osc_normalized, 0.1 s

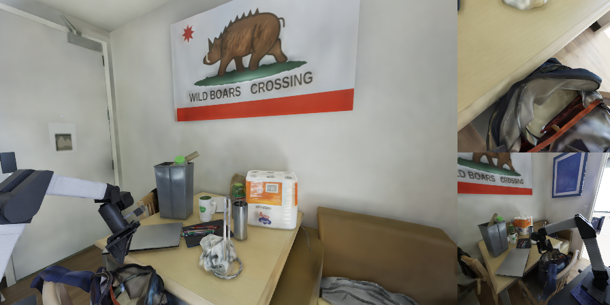R 362 71 116, 24 -47 -85, -58 -77 26, 74. Camera 70 -605 572, 82 56 -12, 56 -83 -1

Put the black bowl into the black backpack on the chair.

[0.000, 0.000, 0.000, 0.000, 0.000, 0.000, -1.00]
